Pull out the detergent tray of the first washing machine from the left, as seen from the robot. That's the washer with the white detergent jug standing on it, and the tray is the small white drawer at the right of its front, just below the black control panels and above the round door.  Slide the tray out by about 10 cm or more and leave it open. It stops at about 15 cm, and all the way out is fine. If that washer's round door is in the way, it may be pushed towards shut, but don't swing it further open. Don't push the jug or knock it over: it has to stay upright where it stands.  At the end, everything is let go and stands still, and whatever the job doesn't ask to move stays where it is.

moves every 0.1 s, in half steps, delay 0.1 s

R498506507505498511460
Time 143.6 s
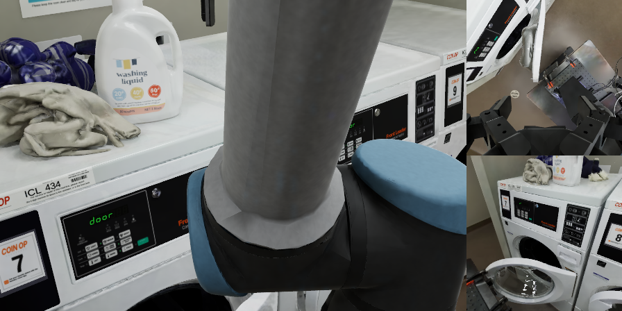C527 R503543421501600497597498475085

R496510516508498521460
R493518525514494533460
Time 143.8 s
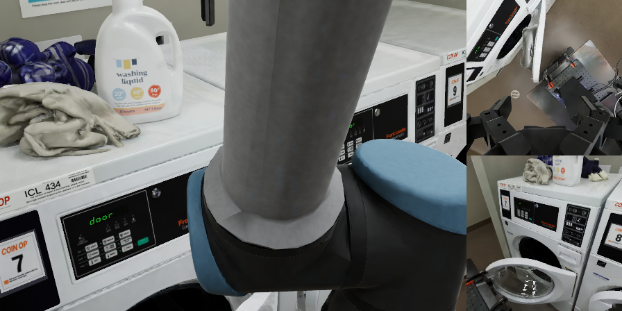C527 R503543421500600497597499476085

R491522532517490543490
R492520528515490537461
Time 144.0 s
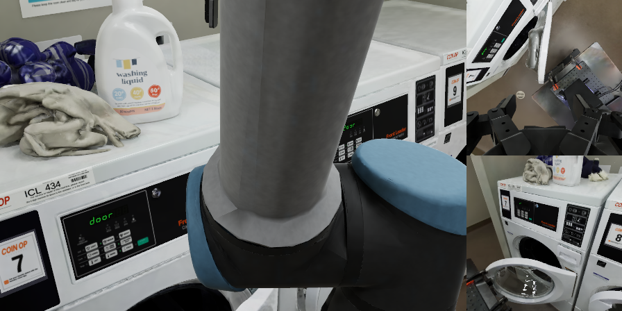C527 R502543423494600500597506477066

R490522530518486540475
R488524531519482542488
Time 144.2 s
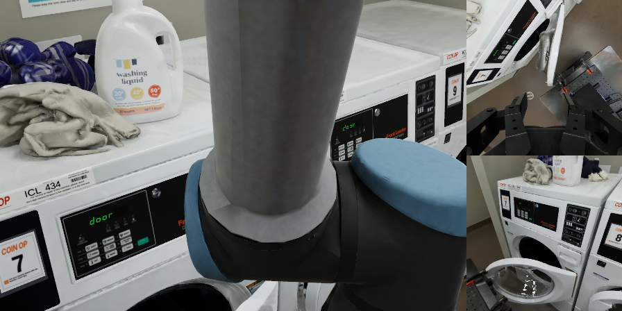C527 R502544425485599503597515479045

R489526533523478548489
R488526535525474549500
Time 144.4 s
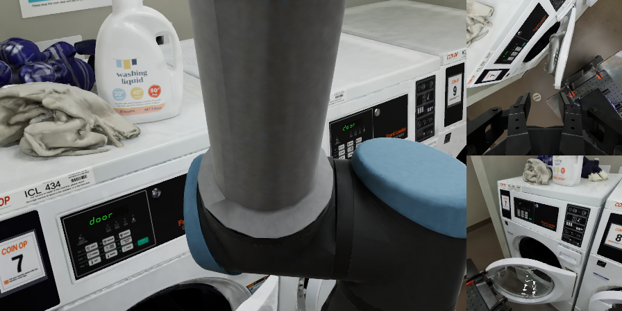C527 R501545426477597506596524483036

R488526535528472550500
R488524535529470550500
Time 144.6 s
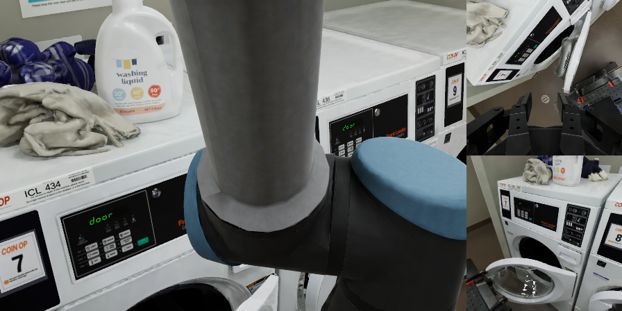C527 R500547429466594510593534490034

R489524534532470551500
R489522533532470551500
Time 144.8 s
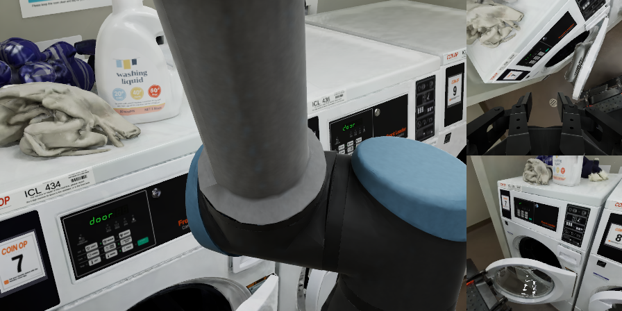C527 R499548431456589513590544498034

R490520530536472550500
R490520530536474550500
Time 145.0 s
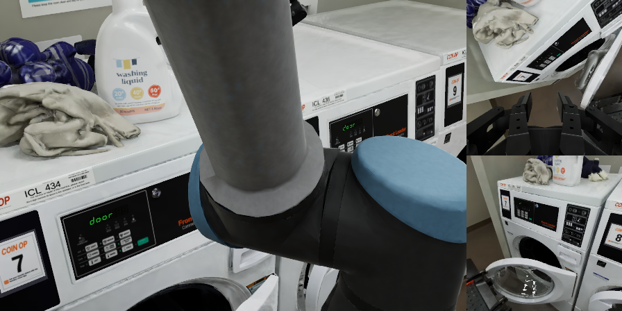C527 R499549433446583515584553507034

R492518528540476549500
R492518528542480548500
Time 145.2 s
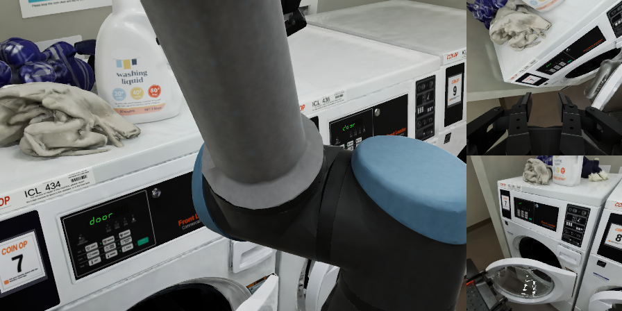C527 R498550435437576518578561516034

R491516526543484548500
R493516525545488547500
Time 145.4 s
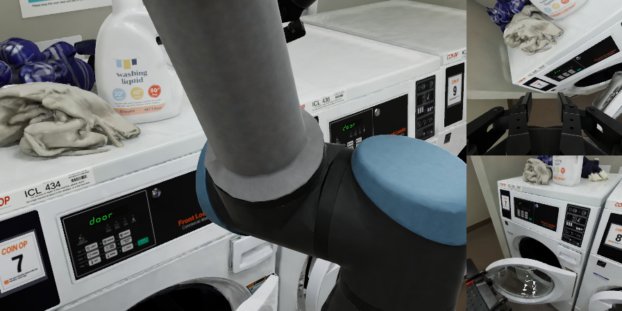C527 R498551436429567521570567526034

R493516525547492546500
R492516523549496544500
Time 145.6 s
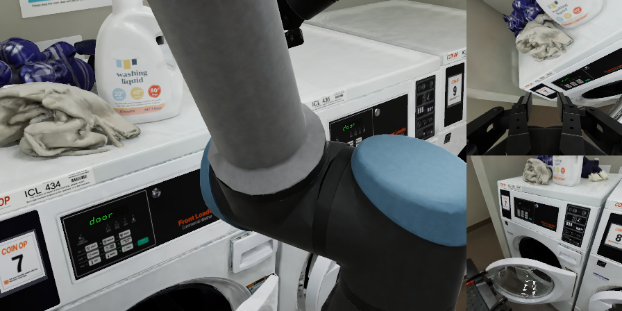C527 R497552438422558524562570534034

R494514523549502544500
R494514523550506541500
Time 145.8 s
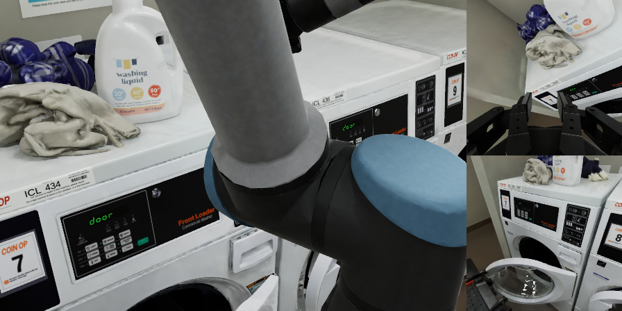C527 R497553440417547528555572542034

R494512523551514539500
R496512522551518539500
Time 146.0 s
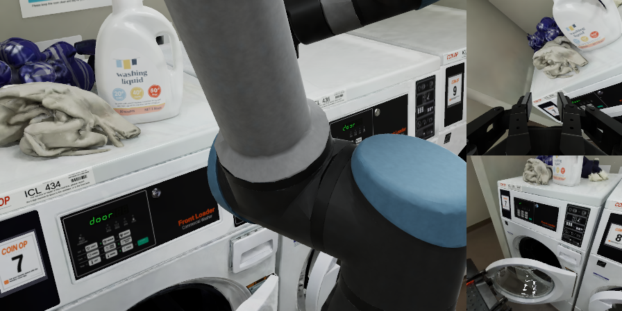C527 R496553441413536533549572550034

R496512522550524533500
R498512521547528530500
